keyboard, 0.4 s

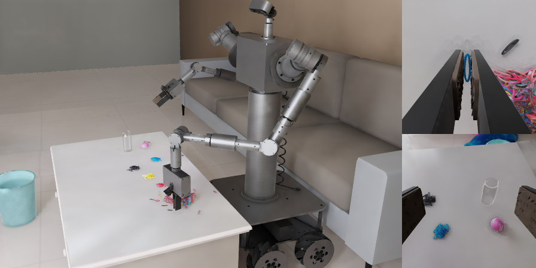R -239 605 2164, -75 60 -28, -33 4 94, 78. L -99 857 1477, 0 100 0, -55 0 84, 5. Camera 897, 0 34 94, 100 0 0

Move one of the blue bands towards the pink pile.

L> d1 r3 w3 x5
